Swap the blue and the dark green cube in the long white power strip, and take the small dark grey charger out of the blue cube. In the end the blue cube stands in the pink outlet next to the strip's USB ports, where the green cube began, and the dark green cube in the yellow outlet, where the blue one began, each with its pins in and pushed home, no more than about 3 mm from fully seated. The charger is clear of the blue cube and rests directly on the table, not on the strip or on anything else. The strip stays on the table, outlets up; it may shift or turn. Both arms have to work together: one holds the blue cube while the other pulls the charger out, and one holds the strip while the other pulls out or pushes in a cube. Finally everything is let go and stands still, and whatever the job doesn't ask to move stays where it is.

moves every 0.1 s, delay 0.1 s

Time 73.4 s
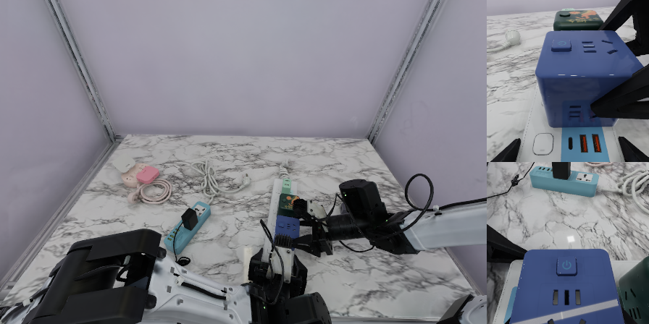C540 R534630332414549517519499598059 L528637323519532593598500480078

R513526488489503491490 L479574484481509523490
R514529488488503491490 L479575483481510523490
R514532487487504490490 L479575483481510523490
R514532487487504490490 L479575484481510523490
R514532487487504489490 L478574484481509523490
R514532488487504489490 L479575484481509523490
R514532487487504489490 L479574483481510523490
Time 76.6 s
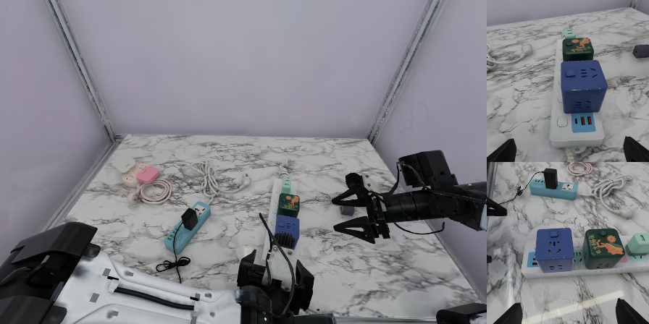C540 R558609331417551521525500597073 L523620311519537591598503478089

R494493494501494503500 L500488500504498497500
R494494496501495503500 L500489500503499497500
R495494499501496502500 L500492500502499498500
R496496500501498502500 L499495500
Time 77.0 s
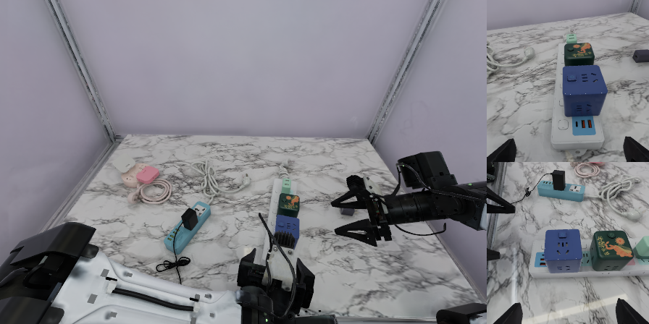C540 R557608329414549517520501598073 L523618311519535592598503479089

R498498500 L500497500
hold
hold
hold
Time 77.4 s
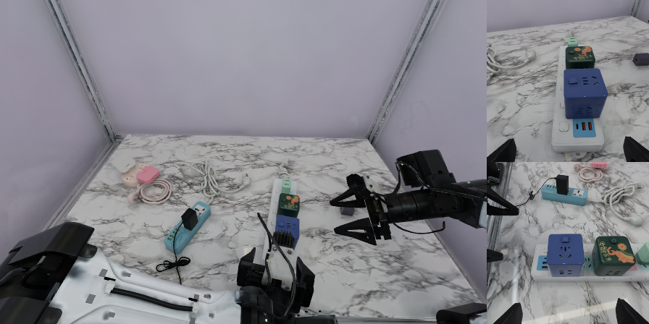C540 R556607329414548516519500598073 L523617311518534592598502480089

hold
hold
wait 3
R500502500
R500503500
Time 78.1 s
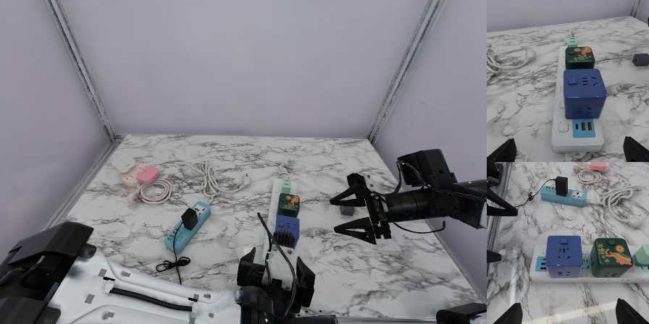C540 R556607329414547517519499598073 L523617311518534592598502480089

R500503500
R501503500
R501503500
R501503500
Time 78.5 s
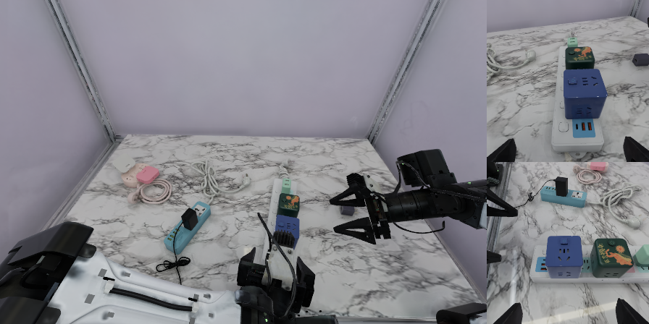C540 R556607329414547517519499598073 L523617311518534592598502480089

done
